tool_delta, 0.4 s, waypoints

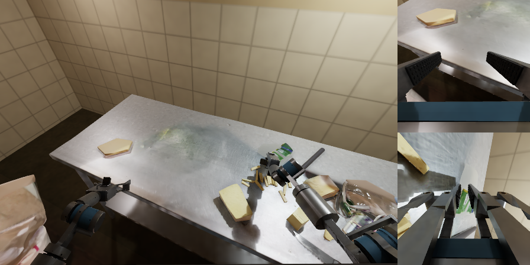R 383 825 688, 23 57 79, 16 -82 55, 16. L -392 802 517, 0 68 73, 100 2 -1, 93. Base. Camera 863, -1 68 73, 100 1 0

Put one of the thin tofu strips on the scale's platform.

R498495409530490529518 B500500500
